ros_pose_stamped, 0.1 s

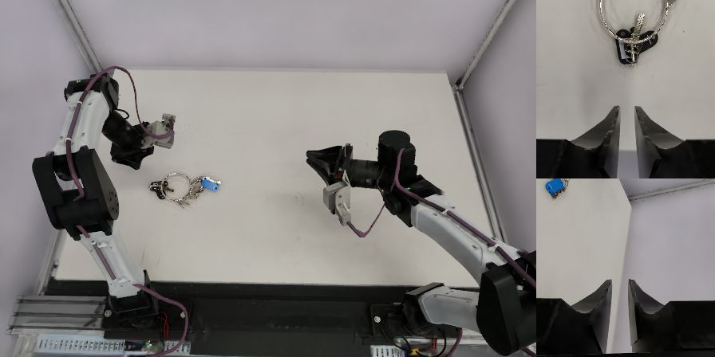R 297 -60 229, 22 95 -22, 37 13 92, 12. L 347 361 123, 1 -32 -95, -100 -8 2, 13. Camera -171 21 956, 50 1 -87, 2 -100 0
right_pose: {position: {x: 0.2966, y: -0.0602, z: 0.2295}, orientation: {x: -0.218, y: -0.751, z: -0.622, w: 0.033}}
right_gripper: {position: 0.0119}
left_pose: {position: {x: 0.3474, y: 0.3606, z: 0.1229}, orientation: {x: 0.725, y: -0.668, z: 0.114, w: 0.119}}
left_gripper: {position: 0.0132}

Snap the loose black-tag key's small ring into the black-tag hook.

right_pose: {position: {x: 0.2966, y: -0.0601, z: 0.2298}, orientation: {x: -0.219, y: -0.752, z: -0.621, w: 0.033}}
right_gripper: {position: 0.0107}
left_pose: {position: {x: 0.3404, y: 0.3603, z: 0.1277}, orientation: {x: 0.727, y: -0.666, z: 0.118, w: 0.121}}
left_gripper: {position: 0.0128}
